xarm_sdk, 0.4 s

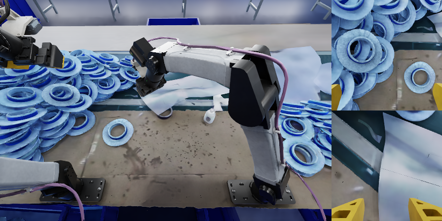R 370 80 126, 37 29 -88, 62 -78 0, 41. L 278 359 319, 47 0 -88, 2 -100 0, 93. Camera -78 -8 573, 60 2 -80, 1 -100 -1
right.set_servo_cartesian([370.4, 80.4, 126.3, 179.8, -28.5, 38.6])
right.set_gripper_position(375)
left.set_servo_cartesian([277.7, 359.0, 318.7, 179.7, -28.0, 1.1])
left.set_gripper_position(850)

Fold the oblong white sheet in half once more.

right.set_servo_cartesian([370.3, 90.1, 66.5, 179.8, -29.1, 36.8])
right.set_gripper_position(366)
